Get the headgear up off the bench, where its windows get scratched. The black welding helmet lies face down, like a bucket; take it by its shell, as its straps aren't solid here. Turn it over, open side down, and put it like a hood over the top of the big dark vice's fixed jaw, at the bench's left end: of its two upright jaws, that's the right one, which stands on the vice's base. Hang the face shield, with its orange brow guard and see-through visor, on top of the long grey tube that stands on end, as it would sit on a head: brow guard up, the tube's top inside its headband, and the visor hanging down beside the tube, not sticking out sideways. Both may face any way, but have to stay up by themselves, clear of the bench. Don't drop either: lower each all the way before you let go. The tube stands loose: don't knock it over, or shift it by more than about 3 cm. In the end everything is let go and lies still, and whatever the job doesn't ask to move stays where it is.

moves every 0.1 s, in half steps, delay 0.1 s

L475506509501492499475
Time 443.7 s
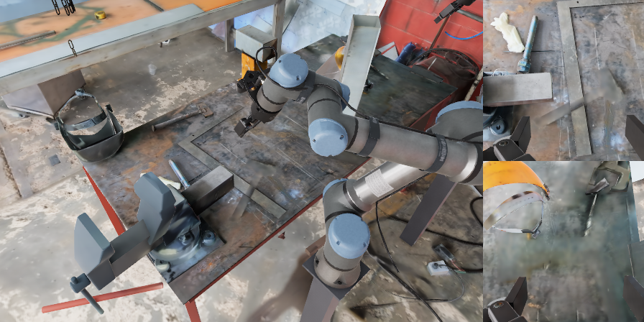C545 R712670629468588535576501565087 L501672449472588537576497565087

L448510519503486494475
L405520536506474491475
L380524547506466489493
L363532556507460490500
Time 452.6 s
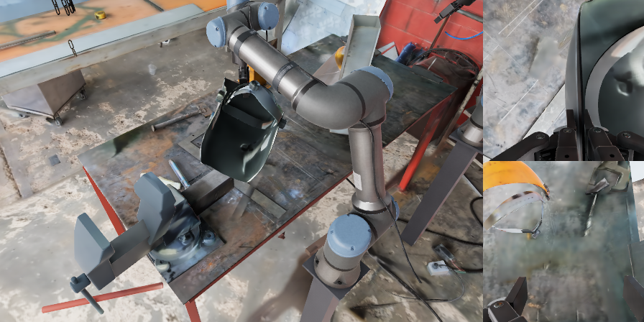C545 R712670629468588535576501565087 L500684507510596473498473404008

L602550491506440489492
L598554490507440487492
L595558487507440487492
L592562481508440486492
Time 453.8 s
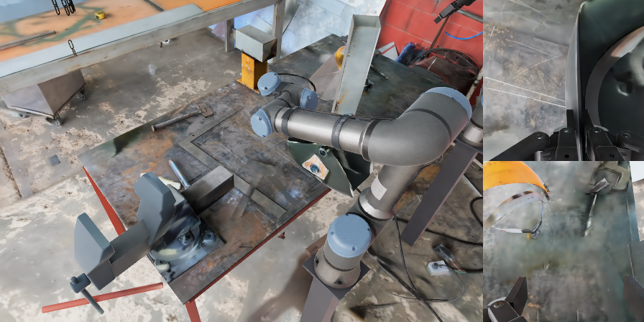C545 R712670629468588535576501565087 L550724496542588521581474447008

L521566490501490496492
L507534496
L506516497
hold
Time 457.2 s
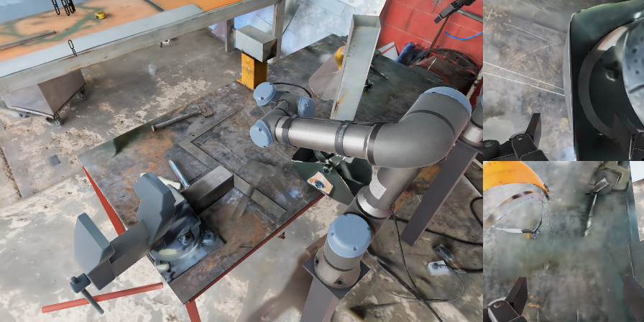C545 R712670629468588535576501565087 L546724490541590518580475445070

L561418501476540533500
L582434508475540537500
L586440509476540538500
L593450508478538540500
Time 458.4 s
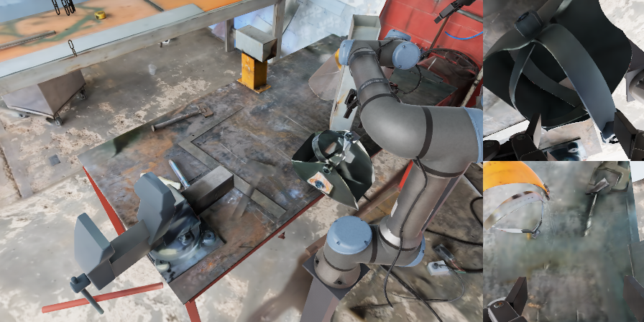C545 R712670629468588535576501565087 L595701488461586468538484409070

L593528482475536540500
L588540482473536538500
L585546480471538538500
L576558477468536536500
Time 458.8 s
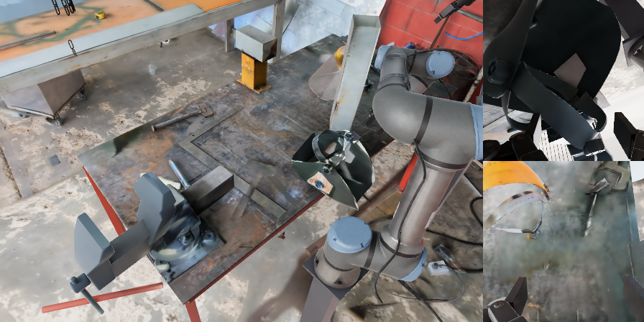C545 R712670629468588535576501565087 L611707484433567467521475405070

L575564476465534536500
L565570474463532534500
L563572473463534534500
L556576474462534533500
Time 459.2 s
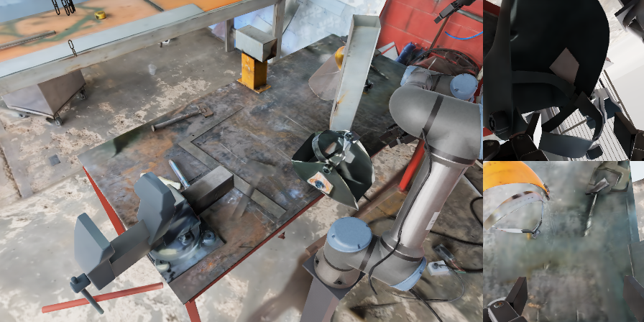C545 R712670629468588535576501565087 L624719480414543472508457410070

L555578476462534533500
L548582477462536530500
L542584477462536530500
L534588480459536527500
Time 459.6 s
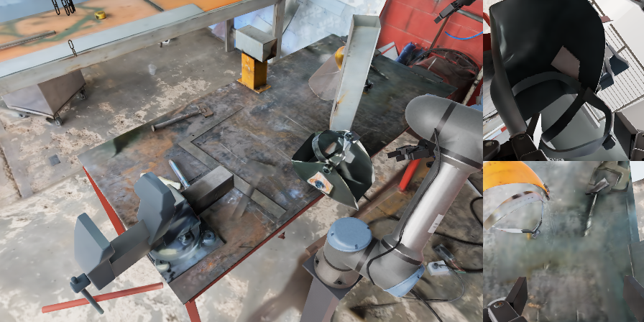C545 R712670629468588535576501565087 L634733475403519486500438422070

L528592480459536527500
L520598483458536526500
L513602484458536526500
L501600490462532524500
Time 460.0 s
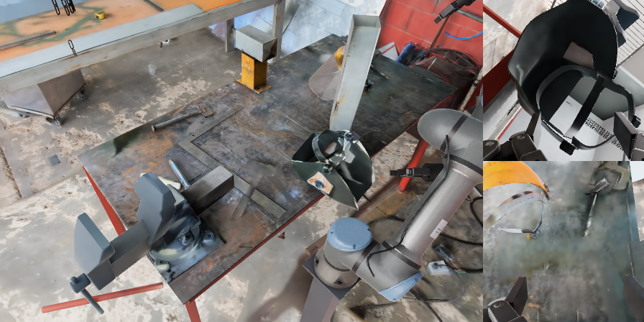C545 R712670629468588535576501565087 L639750472400500506496419441070

L497596492466530523500
L491578494475524517500
L491562497479520513500
L493530499489510506500
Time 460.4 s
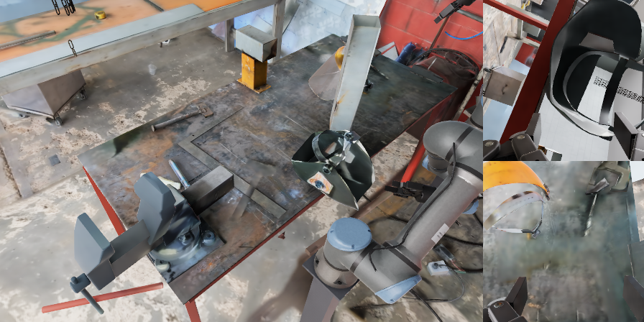C545 R712670629468588535576501565087 L638767471404491525498409460070

L497514500496504504500
hold
hold
hold
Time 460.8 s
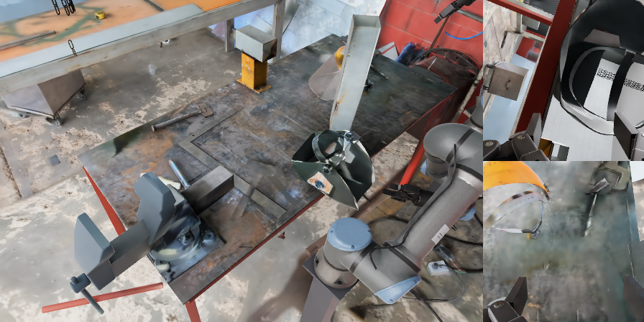C545 R712670629468588535576501565087 L637769471405489528499407463070

hold
L476496513499498499500
L451492527497494494500
L432488534497494494500
L432488532499496496500
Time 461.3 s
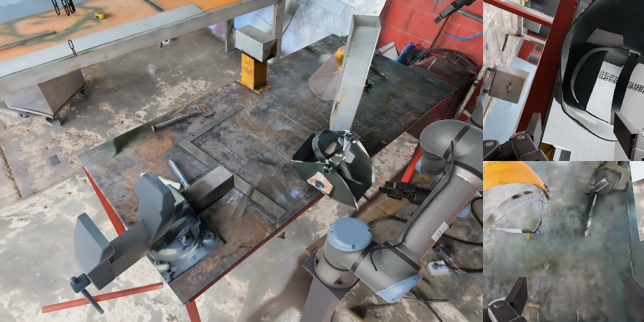C545 R712670629468588535576501565087 L632769474404491526499407464070

L431490524
L431492522
L439492516
L446494514
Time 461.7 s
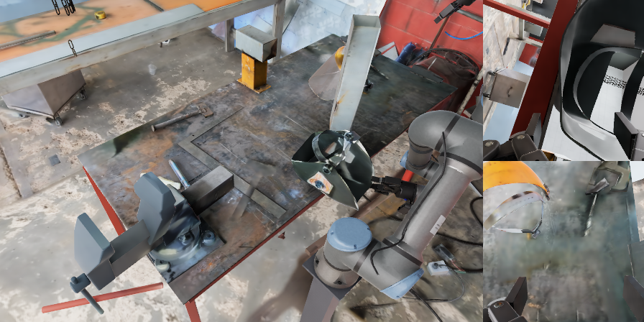C545 R712670629468588535576501565087 L619767478404492525498407464070

L459494510
L465496510
L480496506500500500460
L489498503500500500460
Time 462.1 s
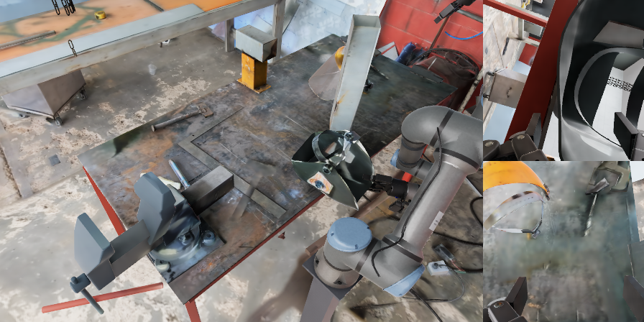C545 R712670629468588535576501565087 L612767480404492525498407464069

L497498500500500500460
L497498500500500500460
L499498501500500500466
L500498500500500500473
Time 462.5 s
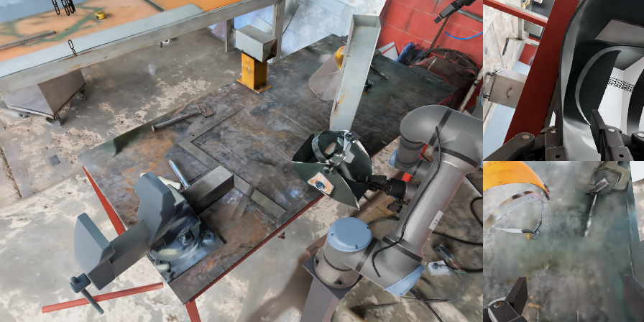C545 R712670629468588535576501565087 L611767480404492525498407464027

L500498500500500500475
L500498500500500500475
L500498500500500500475
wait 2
L503478491490500496490
L506456483477500492490
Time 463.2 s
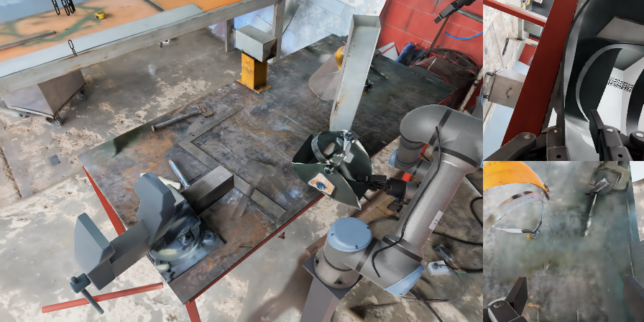C545 R712670629468588535576501565087 L611766480404493525498406465026

L510406470466504480490
L513374465463508472490
L510346456474506463490
L507346456487500462490
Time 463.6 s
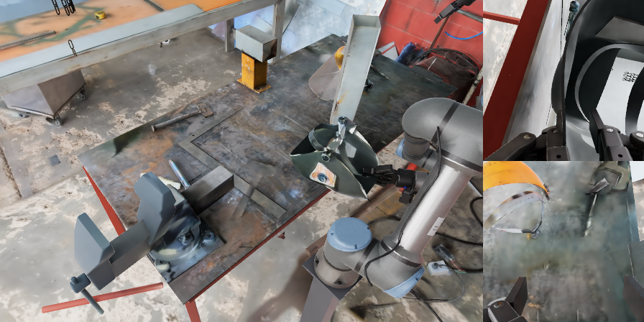C545 R712670629468588535576501565087 L612748475404511528485402484026

L497348446498498456490
L493350442501500453490
L483356429501504448490
L480360424498504445490
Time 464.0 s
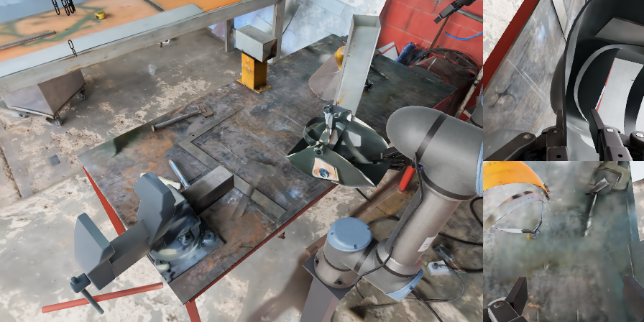C545 R712670629468588535576501565087 L611720465411538527458410487026

L473378420487508439490
L470390422478512436490
L480414446469518438490
L493428465463522441490
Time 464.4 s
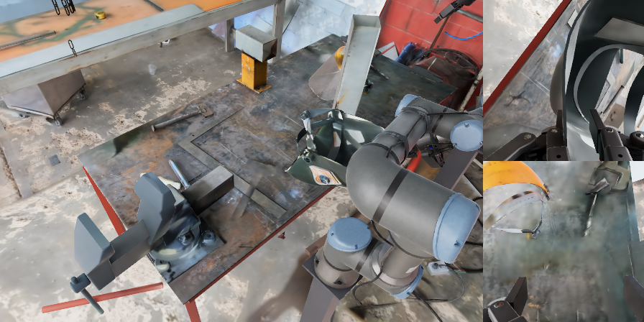C545 R712670629468588535576501565087 L607698450434571525426432498026

L506440500461530445490
L509442517463536446490
L500444534467546454490
L490444535470552459490
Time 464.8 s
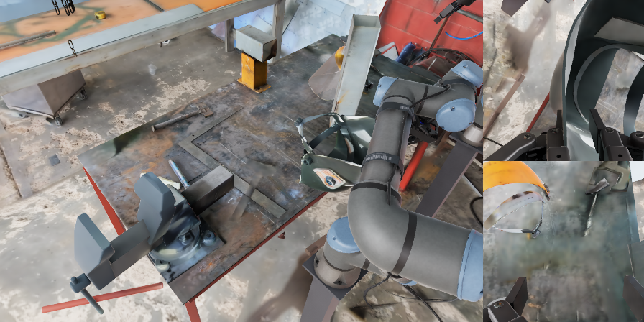C545 R712670629468588535576501565087 L607687449468594514410465527026

L473450536476560465490
L465454533479562468490
L446460529481568473490
L437460524483568477490
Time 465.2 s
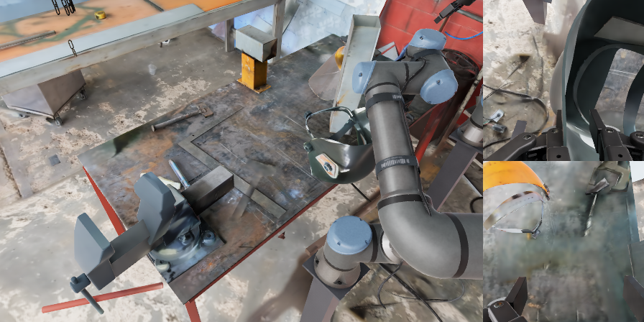C545 R712670629468588535576501565087 L602678455494600504423492563026

L422460519483570486490
L417456513482570490490
L408454505479572496490
L404452498476570499490
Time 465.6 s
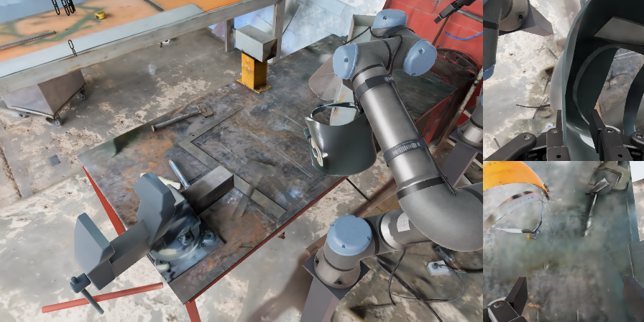C545 R712670629468588535576501565087 L588671457503600493459508591026

L401450492473570502490
L401450489470568502490
L397450491470568502490
L392452492470568502490
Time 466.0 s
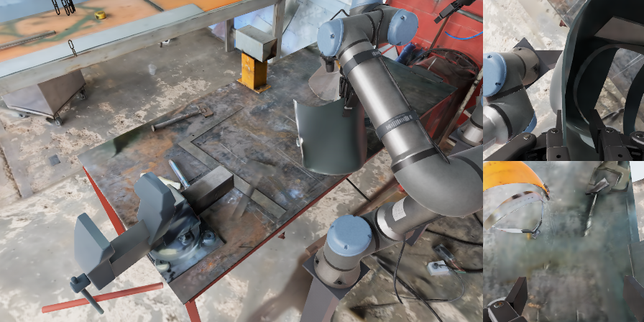C545 R712670629468588535576501565087 L570662455495597475502525597026

L384456498473570504490
L377460502476570507490
L367462506482570510490
L360464508483572514490
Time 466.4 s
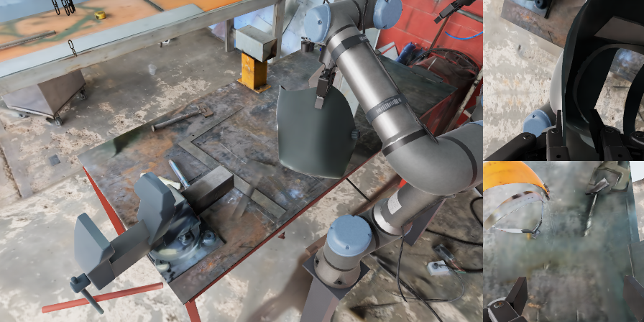C545 R712670629468588535576501565087 L549654454479591465541541581026

L353460501486570523490
L350458492487568530490
L350446475488558541490
L353440464486552548490
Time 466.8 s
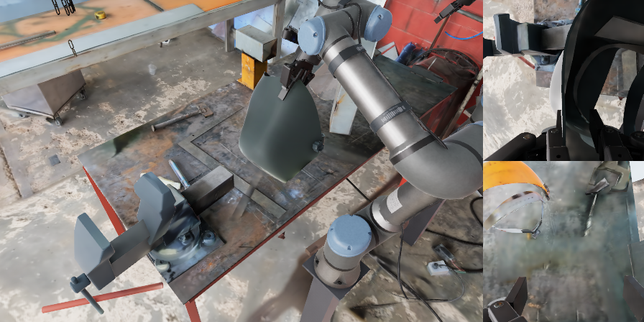C545 R712670629468588535576501565087 L522647454451583472564556553026

L350442456486536554490
L346452454488526552490
L341468453492510551490
L341478450495504548490
